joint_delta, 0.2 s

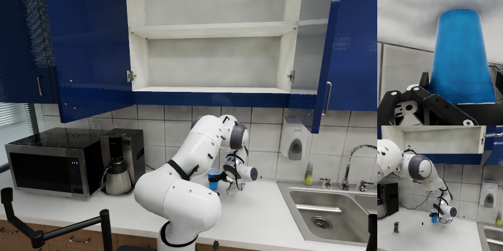R joints -22 56 4 -89 93 130 -143, 759 -87 81, 64 62 -45, -70 72 -1, 86. Camera -499 -114 759, 96 15 -26, 15 -99 0

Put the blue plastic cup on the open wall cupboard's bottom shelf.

R507503497506496515521496
